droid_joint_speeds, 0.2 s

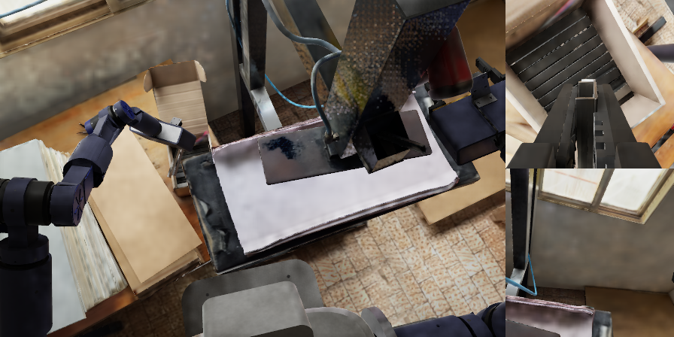R joints -2 38 92 -144 74 126 31, 414 -411 676, 93 1 -36, 13 -94 31, 82. L joints -45 106 92 -76 -38 -45 -134, 606 106 195, 7 -30 -95, -54 -81 22, 6. Camera 122 -1 1273, 32 -7 -94, -21 -98 0

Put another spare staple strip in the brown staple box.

[0.00, 0.00, 0.00, 0.00, 0.00, 0.00, 0.00, 0.00, -0.01, 0.00, 0.02, 0.02, 0.02, -0.02, 0.00, 1.00]
